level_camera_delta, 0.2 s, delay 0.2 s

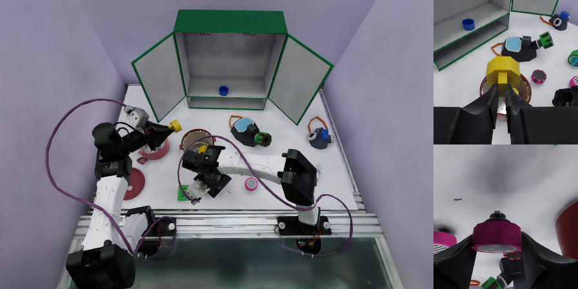R 5 780 284, 0 100 4, -73 -3 68, 52. L -171 578 387, 77 5 63, 63 -7 -77, 9. Camera 850, 0 87 49, 100 0 0

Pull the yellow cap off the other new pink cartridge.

R502525507517493481459 L500500500499500500491
